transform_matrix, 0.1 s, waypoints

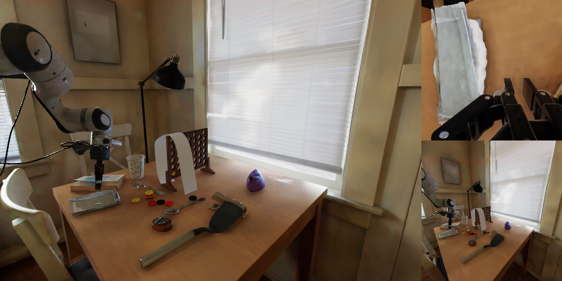R 420 405 40, -28 -33 -90, 23 89 -39, 19. Camera 176 -502 431, 70 68 -23, 70 -72 0
matrix: -0.931 0.228 -0.284 0.420 0.318 0.890 -0.327 0.405 0.178 -0.395 -0.901 0.040; gripper: 0.019

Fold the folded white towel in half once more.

matrix: -0.932 0.210 -0.294 0.416 0.306 0.892 -0.332 0.394 0.192 -0.399 -0.896 0.054; gripper: 0.020
